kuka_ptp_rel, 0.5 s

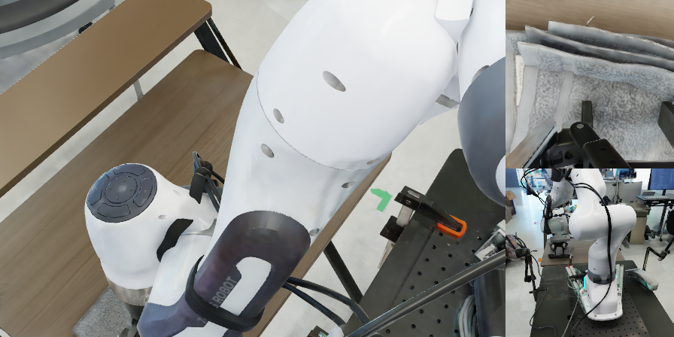R joints 21 47 1 -111 -3 159 14, 548 234 26, 0 1 -100, -19 98 1, 55. Camera 256 414 849, 34 -47 -81, -81 -59 0

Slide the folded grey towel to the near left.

PTP_REL {A1 -0.10, A2 -0.20, A3 0.08, A4 -0.30, A5 -0.19, A6 0.11, A7 0.13}
